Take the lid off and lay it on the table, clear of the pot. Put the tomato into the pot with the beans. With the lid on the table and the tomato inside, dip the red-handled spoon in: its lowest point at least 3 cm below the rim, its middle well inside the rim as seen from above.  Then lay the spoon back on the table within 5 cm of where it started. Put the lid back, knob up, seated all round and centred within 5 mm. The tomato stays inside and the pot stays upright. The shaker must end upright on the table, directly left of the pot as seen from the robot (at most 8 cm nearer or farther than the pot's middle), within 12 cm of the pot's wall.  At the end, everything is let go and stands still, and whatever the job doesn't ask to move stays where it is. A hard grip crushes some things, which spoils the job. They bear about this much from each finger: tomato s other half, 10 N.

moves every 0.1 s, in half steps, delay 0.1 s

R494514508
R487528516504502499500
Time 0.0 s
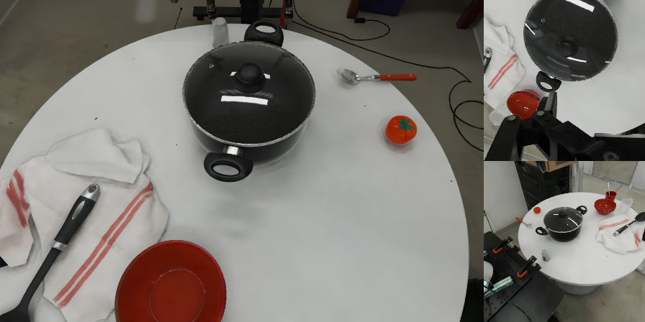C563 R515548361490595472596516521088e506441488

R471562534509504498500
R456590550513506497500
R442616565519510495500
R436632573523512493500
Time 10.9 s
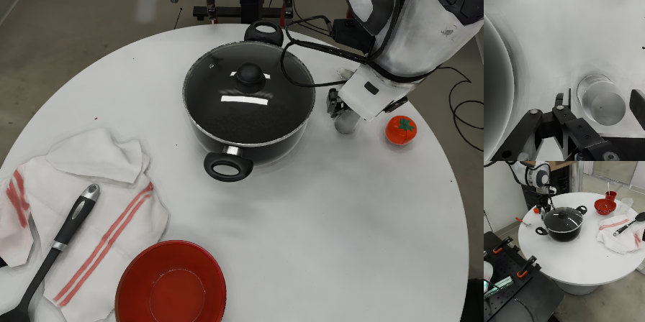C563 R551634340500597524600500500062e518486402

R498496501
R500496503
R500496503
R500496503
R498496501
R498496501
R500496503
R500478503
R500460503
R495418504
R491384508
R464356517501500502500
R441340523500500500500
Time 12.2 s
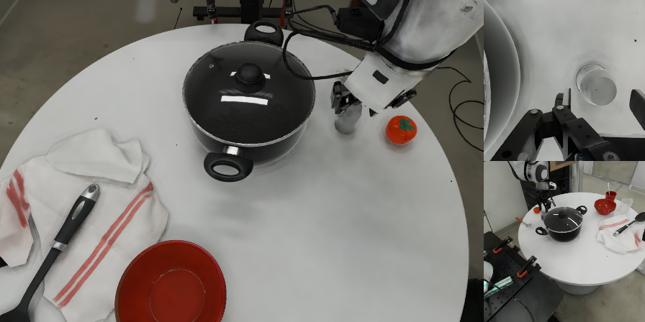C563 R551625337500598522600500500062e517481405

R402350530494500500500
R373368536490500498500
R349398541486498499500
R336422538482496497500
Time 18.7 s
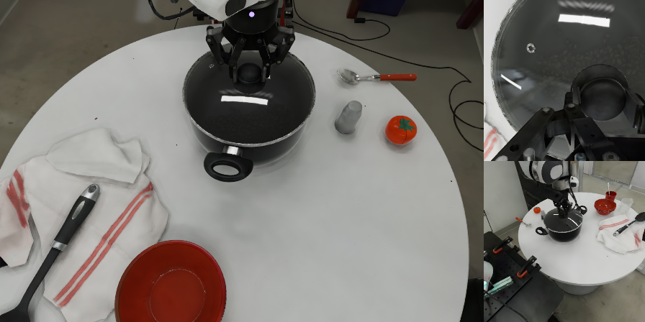C563 R499607342500600500600500500046e498459422

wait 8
R500486500
R499474498
R502456496
R505438493
R530422470
R556412445
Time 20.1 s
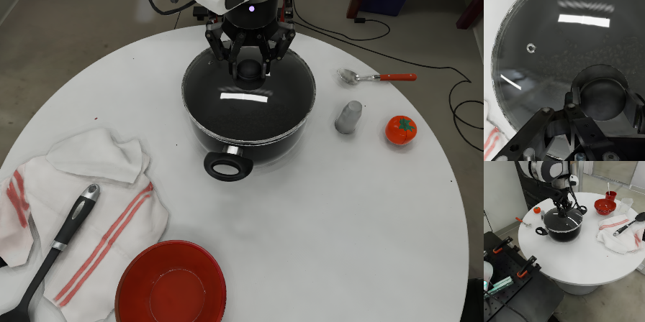C563 R499605342500600501600500500046e499457424

R593418414
R619430390
R633448372
R635466363
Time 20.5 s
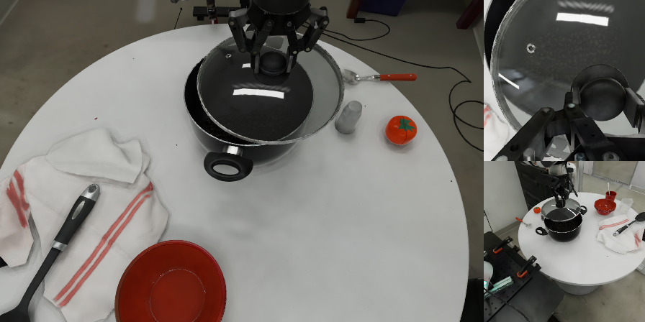C563 R510594334500600500600500500046e502456426

R632482355
R628492351
R624508352
R621522351
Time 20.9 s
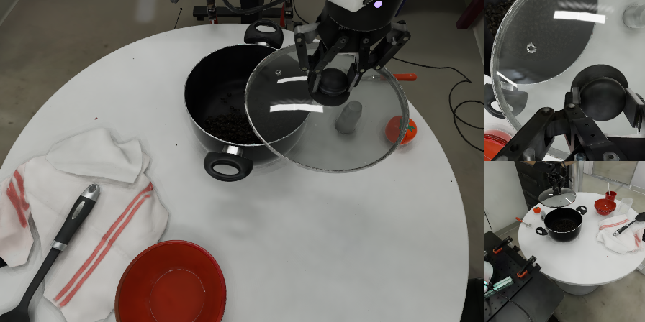C563 R529589319500600500600500501046e509462419

R608564365
R596600378
R573642400
R553668417
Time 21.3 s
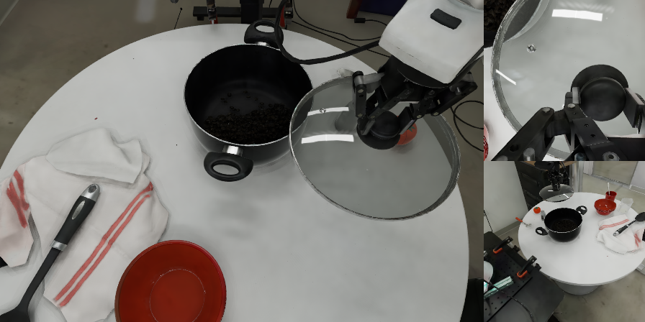C563 R545595304500600500600500501046e515476408

R533672433
R520664444
R513636450
R511610454494502500490
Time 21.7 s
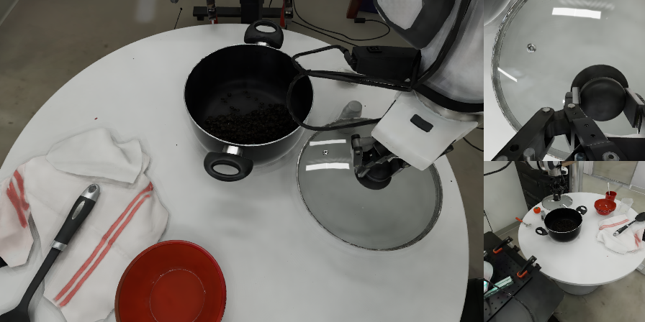C563 R550619300500600503600500501046e519495398

R509574458493502501490
R508550462493502501490
R507526465494502500490
R507514471494502500490
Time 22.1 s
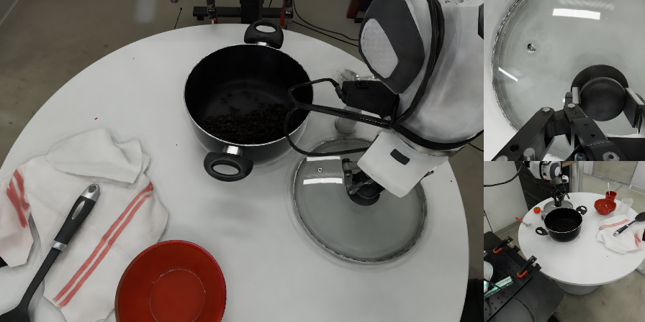C563 R550631298500600503600500501046e520506396

R504508473
R503506479
R503508482
R503508482
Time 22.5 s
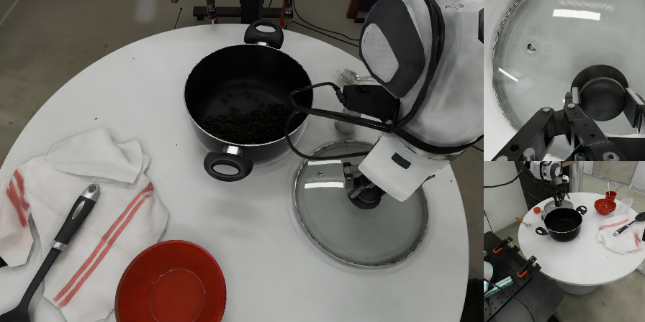C563 R551631296500600502600500501046e520507395

R503508485
R501508489
R500506494
hold
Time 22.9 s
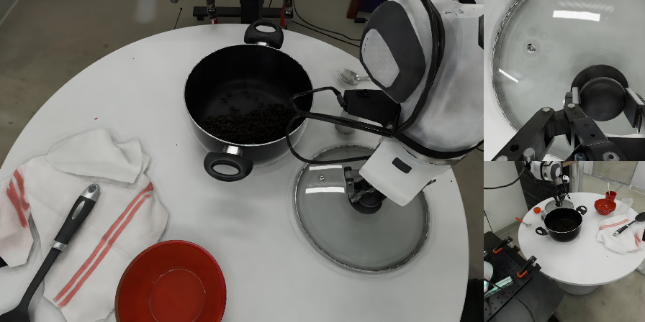C563 R551632295500600500600500500046e520509395

hold
hold
hold
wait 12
R498500504500500500534
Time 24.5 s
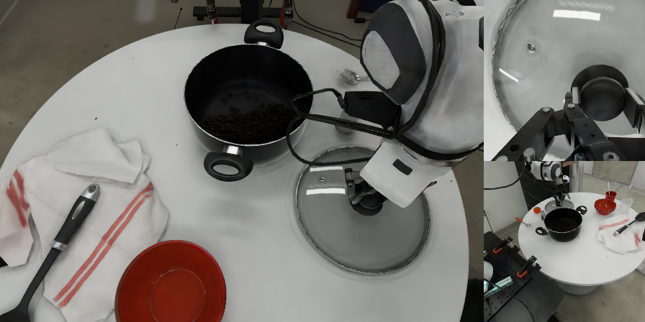C563 R551632294500600500600500500046e520510395

R498500504500500500534
R498500504500500500534
R500500503500500500527
R504482502500500500518
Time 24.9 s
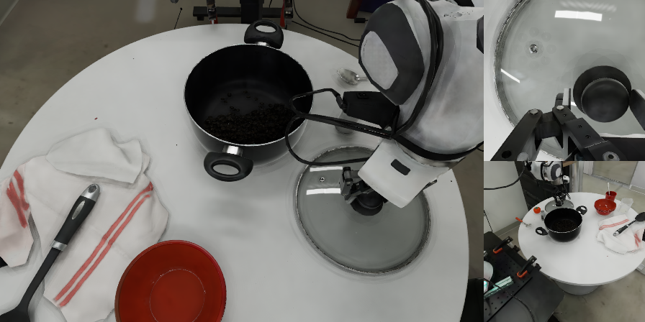C563 R550633294500600500600500500067e520510395

R504464502500500500509
R514450514500488500500
R523442530502476499500
R539454556502454499500
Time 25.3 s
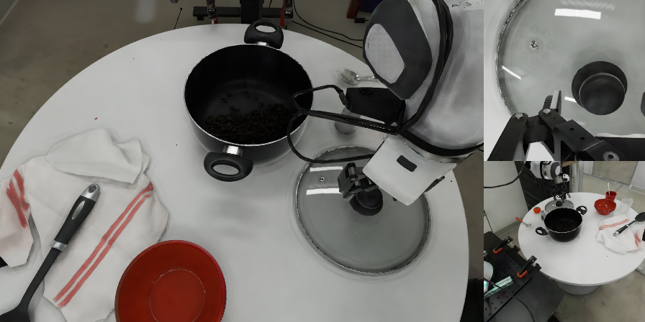C563 R551629294499600499600501501080e521507396

R552466574503436497500
R557482580503424497500
R554490580502420496500
R551494572500418497500
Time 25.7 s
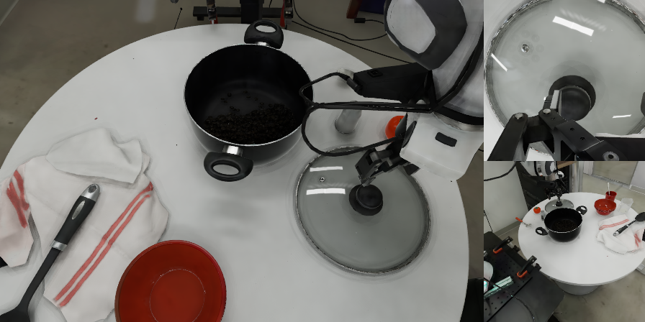C563 R558625303498600500596502529080e521499398

R547494568499418496500
R546492564500418494500
R545492559500418494500
R545490556500418494500
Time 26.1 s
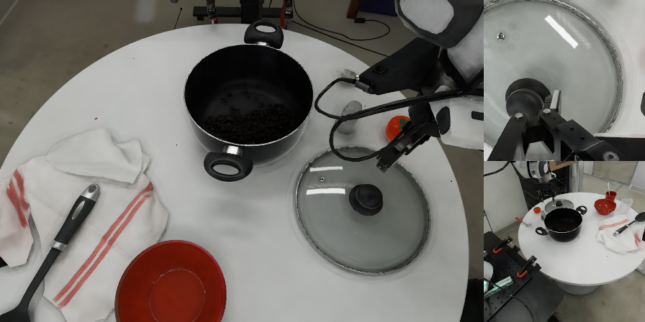C563 R565626313497600500577502564080e522494400

R546490555500418494500
R549490558500418494500
R552488558499418493500
R553488560501424492500
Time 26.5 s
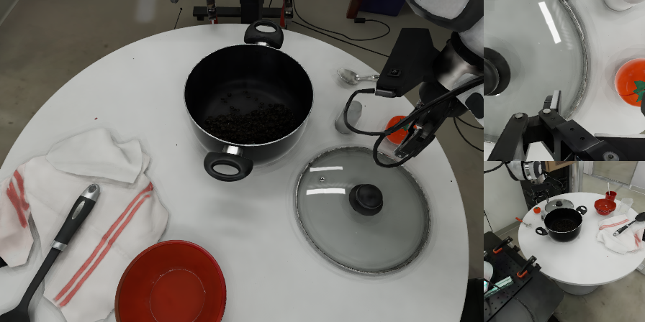C563 R572627322497600501546501589080e522490401

R556488560501428492500
R546486548499444493500
R538486536499458493500
R524484516498474494500
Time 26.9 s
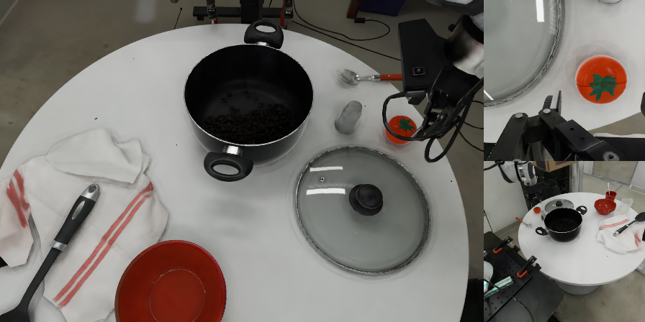C563 R579627332497600501515499599080e522488402

R516484500498484494500
R509484489498492494500
R510484487498494494500
R510486487498494494500
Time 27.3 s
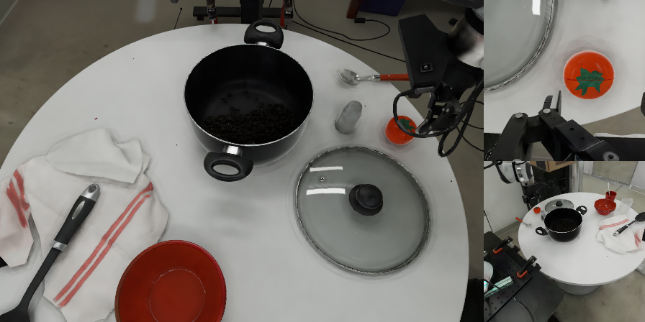C563 R580627335497600501508499600080e522487403

R510486487498496494500
R508488488498496494500
R506492492
R503496495
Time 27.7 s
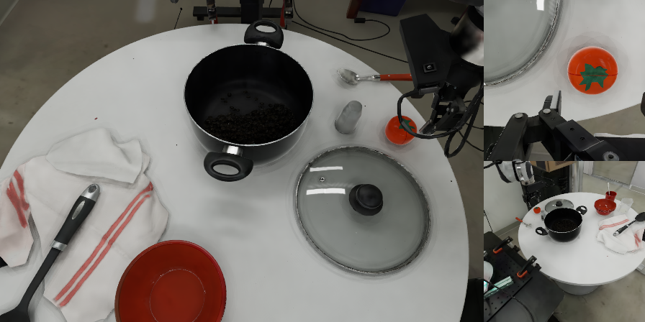C563 R581626334499600500506500600080e522487403

hold
hold
R501502502
R501504502
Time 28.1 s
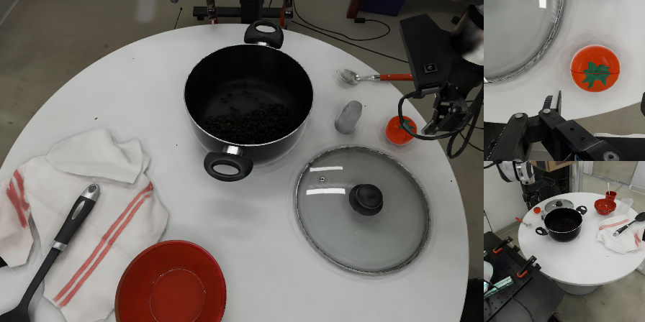C563 R581625333500600500506500600080e521486402

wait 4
R505516493500500500508
R507530489500498500508
R507556486500498500506
R509580482
R507582481
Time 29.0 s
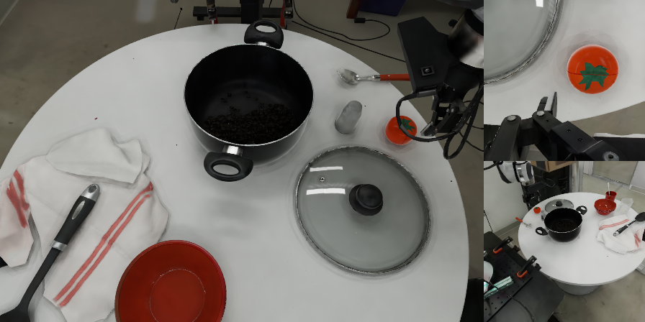C563 R581628334500600501505499600088e521488402

R507578481
R504556486
R499536493
R499520490
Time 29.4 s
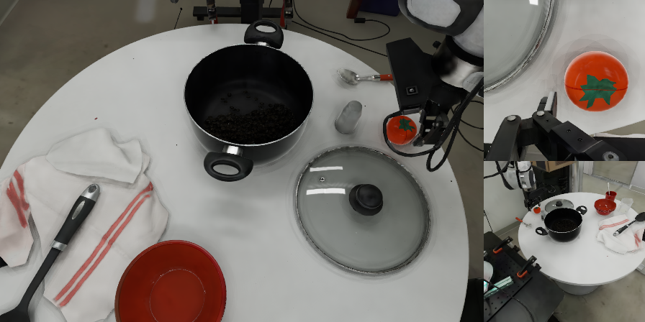C563 R581637335501600502505498600088e522494399

R498512488
R501508489
R499508490
R499508490
R499508490
R499508490
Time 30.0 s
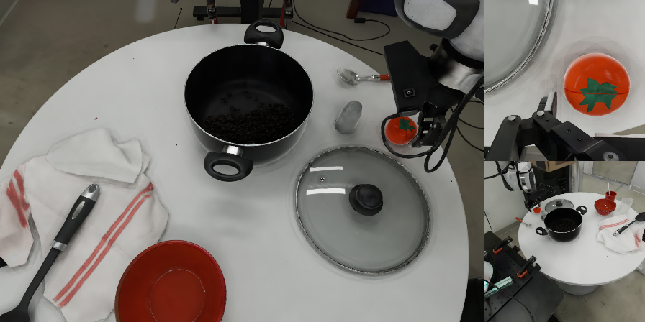C563 R581638335501600501505499600088e522495399

R502506490
R502506493
R502506496
R499504498
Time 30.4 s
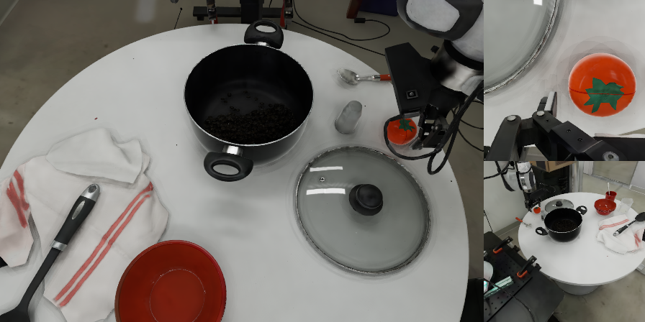C563 R581639334500600500504500600088e524496399

hold
hold
hold
hold
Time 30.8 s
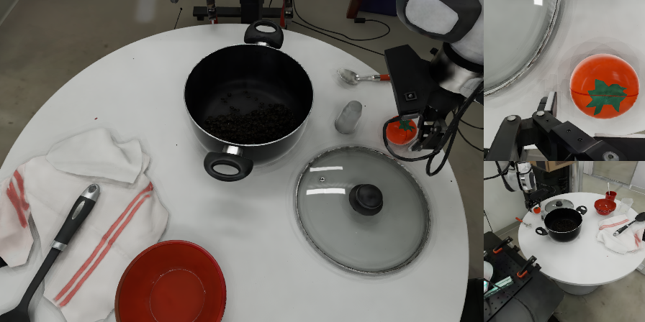C563 R581639333500600500504500600088e524497399

R500498503500500500460
R500498503500500500460
R500498503500500500460
R500498503502500499460
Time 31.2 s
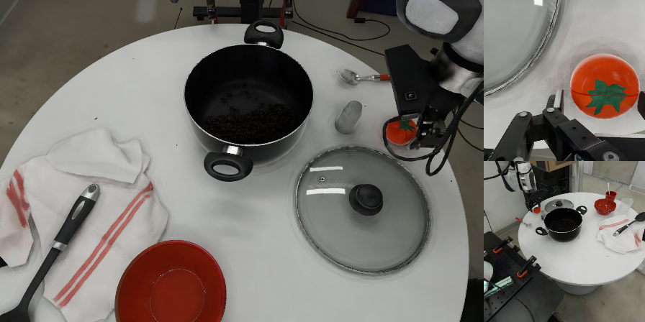C563 R581639333500600500505500600070e524497399

R500498503502500499460
R500498503502500499460
R500500503502500499460
R500500503502500499460
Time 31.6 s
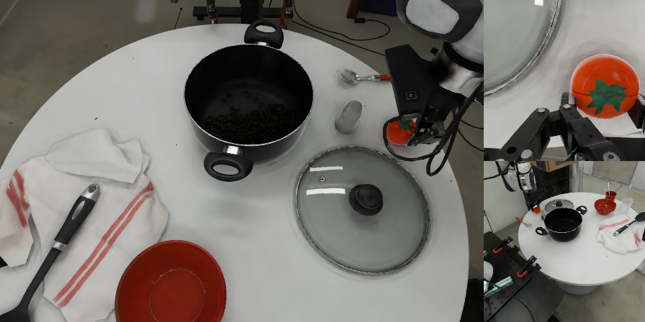C563 R581639333500600500505500600052e524496399

R500500503502500499460
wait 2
R501500504
R501500504
R501500504
